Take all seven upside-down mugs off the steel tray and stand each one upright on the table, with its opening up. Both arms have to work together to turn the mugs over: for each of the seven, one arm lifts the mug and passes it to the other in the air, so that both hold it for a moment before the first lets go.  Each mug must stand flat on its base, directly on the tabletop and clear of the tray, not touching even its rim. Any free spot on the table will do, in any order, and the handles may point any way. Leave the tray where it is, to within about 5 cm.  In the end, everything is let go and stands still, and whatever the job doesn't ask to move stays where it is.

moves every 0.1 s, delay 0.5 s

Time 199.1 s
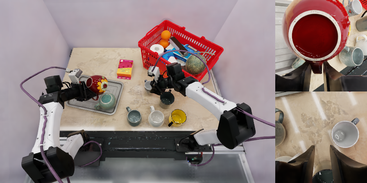C561 R522675349426561529539503592030 L444666338558555560580451466020

R490467502507502525500 L548449485504518472490
R491465501507501525500 L544449485504518473490
R492463500507501525500 L541450485505518475490
R494460500507500525500 L537450485506518477490
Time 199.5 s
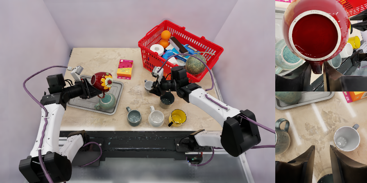C561 R521672347419547534542506591030 L455658337571542556567435464020

R495458499506499525500 L534451485507518479490
R497456498506498524500 L531454485507518480490
R498455496505497524500 L529458486506517482490
R499454495504495523500 L526462486505516483490
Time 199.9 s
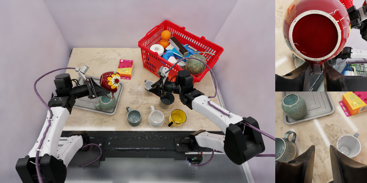C561 R521665346412528538543510590030 L467653334584527546545417467020

R500454494504494522500 L524463486506515484490
R501456494503492520500 L522463486507515485490
R501463494501492518500 L521465486508514486490
R501473495500492514500 L517467488509511488490
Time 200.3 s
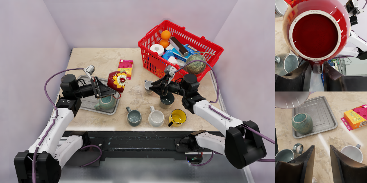C561 R521657344409509539540516590030 L477648331593513535524408470020

R500481497499493510500 L515469488511509490490
R499486498499495508500 L513471489512506492490
R498489500500496506500 L513473490512505493490
R498491502500497505500 L512476492511504494490
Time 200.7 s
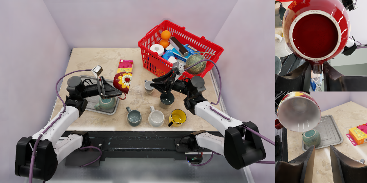C561 R522644343407490535532519593030 L484645328597503523508403478020

R499492503500497504500 L511479495511503494490
R499492504500498504500 L510480497510501494490
R499490505500498504500 L510479498510500494490
R499490506500498504500 L509479499511499494490
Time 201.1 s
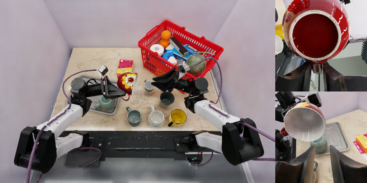C561 R522639341406482528524522594030 L489642325599496515499402481020

R499491507500499503500 L506479501511498494490
R499492508501500503500 L504480503511498495490
R498492507502501503500 L502481504511497495490
R498493508502501503500 L502481503512497495490
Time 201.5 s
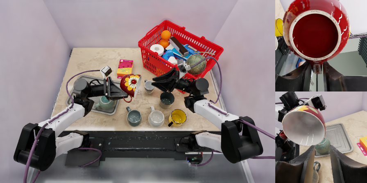C561 R522638340405480525520524595030 L492642323599495509496402482020

R498493508501501503500 L502481503512497495490
R499494507 L502482502511498496490
R499495505 L501484501509499497490
R500496503 L501487501508499497490
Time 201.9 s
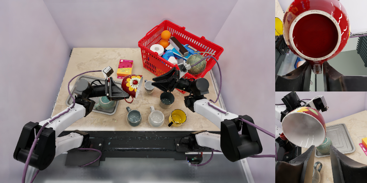C561 R522638339405480524518525595030 L493641322599494508495402483020

R500498503 L500488501506499498490
R500499502 L500490501505500499490
L500494501503500499490
L500498500
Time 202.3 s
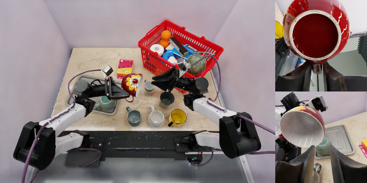C561 R522637340405478523517524595030 L494640322599491510494402479020

hold
L500503500
L500503500
L500503500
